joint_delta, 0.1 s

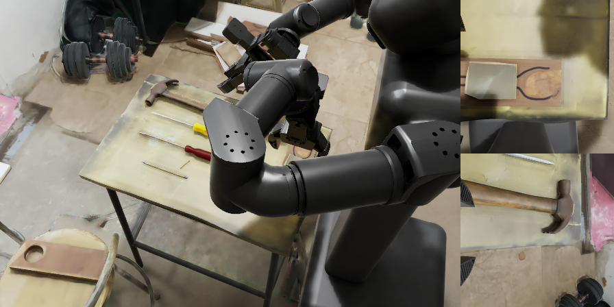R joints -36 -49 50 -125 -108 27 -80, 461 -165 91, 63 -5 -78, -8 -100 0, 49. L joints -102 30 -100 -135 117 69 29, 210 32 107, -1 -18 -98, -100 8 0, 93. Camera 178 687 1023, 17 -54 -82, -95 -30 0

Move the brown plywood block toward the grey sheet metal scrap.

done
